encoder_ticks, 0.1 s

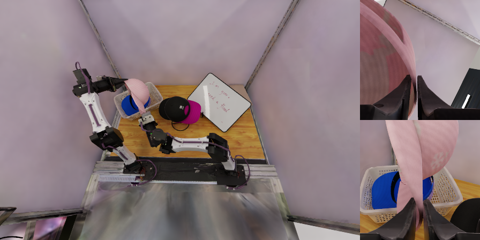R joints 80 117 93 45 55 -19, 235 215 333, 89 40 21, 40 -91 4, 6. L joints 29 99 120 -64 67 -71, 383 327 437, 70 -66 -27, 44 10 89, 4. Camera -175 4 953, 51 3 -86, 2 -100 -2
2963,3379,3104,2559,2669,1831,6,2383,3179,3416,1316,2813,1243,4

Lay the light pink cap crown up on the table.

2957,3380,3105,2557,2651,1840,0,2381,3179,3422,1312,2815,1243,0
